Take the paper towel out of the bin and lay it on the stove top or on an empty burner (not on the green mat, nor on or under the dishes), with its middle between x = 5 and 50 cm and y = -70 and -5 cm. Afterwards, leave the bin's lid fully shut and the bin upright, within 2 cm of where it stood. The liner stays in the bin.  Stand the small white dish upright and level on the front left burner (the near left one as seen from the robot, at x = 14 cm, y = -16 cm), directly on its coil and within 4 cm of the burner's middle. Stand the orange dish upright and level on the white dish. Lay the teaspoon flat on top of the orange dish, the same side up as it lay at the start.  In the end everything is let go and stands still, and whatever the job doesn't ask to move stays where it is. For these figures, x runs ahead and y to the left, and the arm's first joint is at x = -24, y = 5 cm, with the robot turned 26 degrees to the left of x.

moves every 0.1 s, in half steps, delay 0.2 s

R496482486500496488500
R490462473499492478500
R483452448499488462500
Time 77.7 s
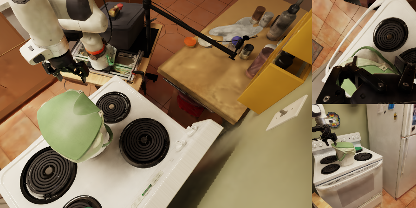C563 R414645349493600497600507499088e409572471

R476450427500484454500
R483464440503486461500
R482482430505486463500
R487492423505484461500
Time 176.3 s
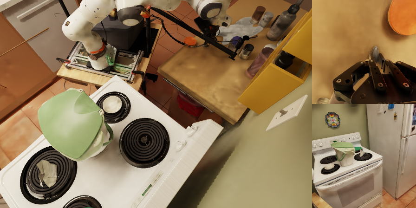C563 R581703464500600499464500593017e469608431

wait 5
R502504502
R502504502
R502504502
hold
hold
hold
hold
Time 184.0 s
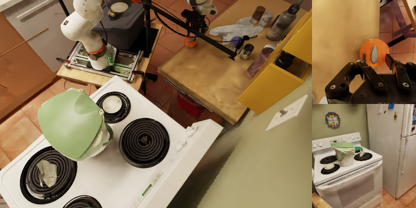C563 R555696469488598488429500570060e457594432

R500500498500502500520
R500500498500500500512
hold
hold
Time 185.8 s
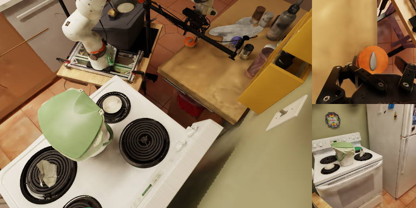C563 R551697467475593475428500570088e462598437

R508522497
R506522499
R504520499
R504516501
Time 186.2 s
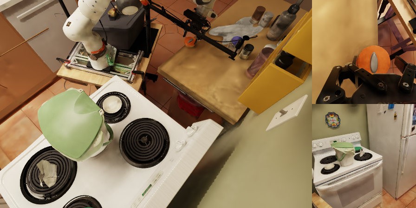C563 R551701467472592473429499570088e465601438

R505512503
R506508503
R506506503
R506504503
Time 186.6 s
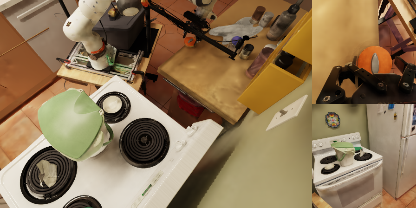C563 R551702467472592473429499570088e466602438

R505504503
R502504502
hold
hold
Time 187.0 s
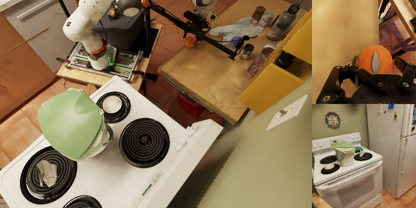C563 R552703467472592473429499570088e466603438

hold
hold
hold
R500500502500500500460
R500500502500500500460
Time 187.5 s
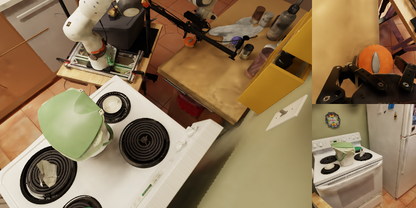C563 R552703467472592473429499570088e466603438

R500500502500500500460
R500500500500500500460
R500500500500500500460
R500500500500500500460
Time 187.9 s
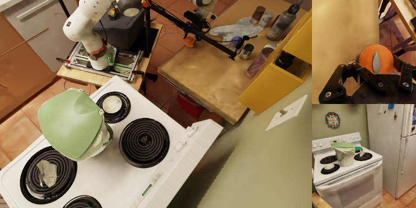C563 R552703467472592473429499570078e466603438

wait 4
R509468491
R520436481
R520394469500498500490
R515360462500494502490
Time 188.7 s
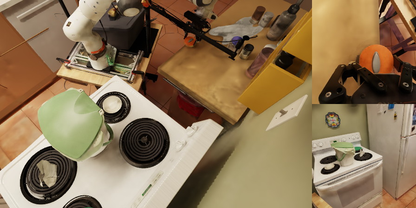C563 R553701467473592473430500571078e466602439

R499340464501490504490
R483332468503486506490
R472338474505486505490
R466344474505486507490
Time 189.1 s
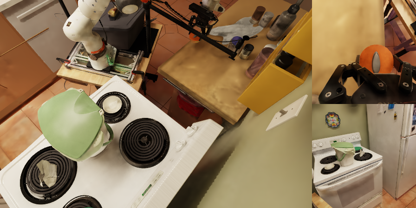C563 R557685461475592471429503570078e464600440

R464354473505486507490
R466360472505486507490
R465368469507486507490
R463372465507488507490
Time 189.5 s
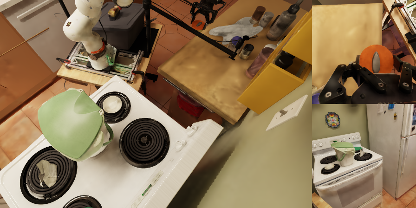C563 R555660456476592468425504566078e458593441

R453382454509492507490
R446392445509494507490
R439416436509498507490
R434434431507500507490
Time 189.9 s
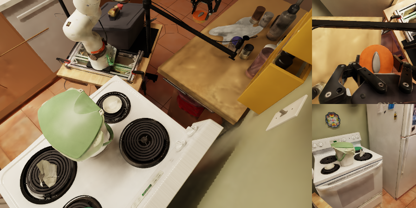C563 R552642449477592467423503564078e454589442

R437456440507502507490
R431478437505504505490
R424492436503506506490
R427500438503506506490
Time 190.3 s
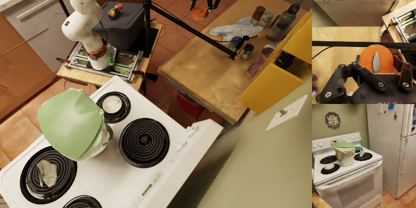C563 R547633439476592470425502566078e448584439

R426508436503506504490
R424514432503506504490
R429518439503506504490
R424520436502506502490
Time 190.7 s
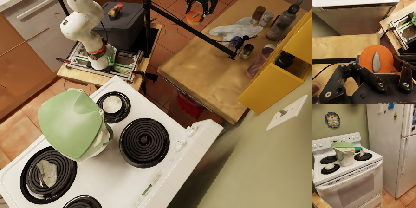C563 R539633428473592472429501571078e441580438

R420524436502506502490
R421524440500506502490
R417526439500506502490
R415530439500506502490
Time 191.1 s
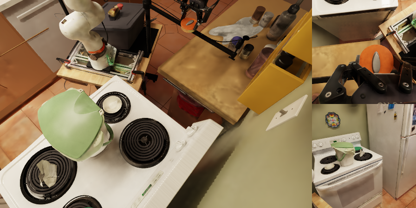C563 R532635418471592474434500575078e433577438

R411532438502504502490
R425526456
R423528458502500500490
R421532458502500500490
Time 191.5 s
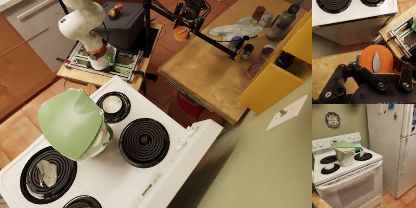C563 R523638408469592475437500578078e426573441

R413538454
R424532464502500502490
R420536465
R418538465
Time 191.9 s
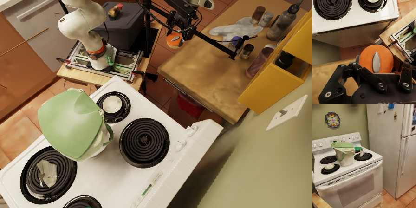C563 R515642400469592475438501579078e420571445

R412544460
R423536468
R419538469
R417542469504496497490
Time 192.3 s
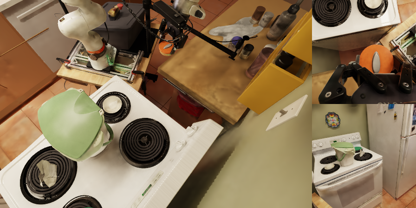C563 R506646393468591475439500579078e415570449

R410546466504494497490
R424540474504496499490
R420540475
R419542473504496499490
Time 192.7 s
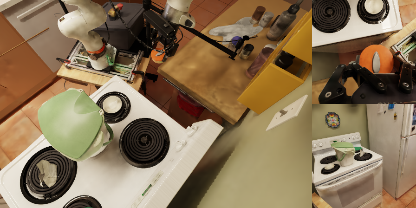C563 R497651386468591475438500579078e411570453

R415548468504494497490
R426540474504494497490
R424540474504494497490
R421542473504494499490
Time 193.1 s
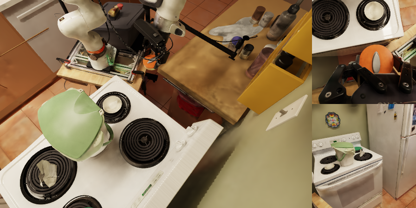C563 R488656380469592475438500578078e407569456

R415546468
R426538474
R423540470
R421540467
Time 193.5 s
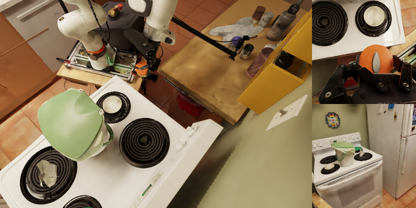C563 R479661375469592476437499578078e404569458

R414544460500494500490
R425536468498494500490
R423536466498494502490
R420536465498492502490
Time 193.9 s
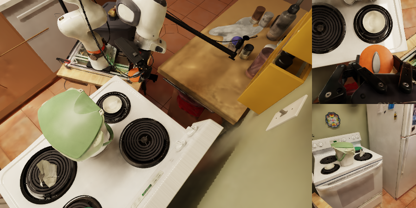C563 R470667369470593477437499578078e403569459

R414540460498492502490
R425534468498494502490
R423536468498494502490
R421538467498494502490
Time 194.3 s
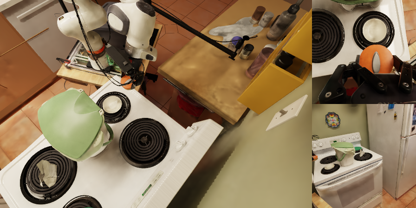C563 R461671362470592476436500577078e402569459

R414542462498492502490
R427534470500494502490
R427542472500494502490
R434546473500494502490
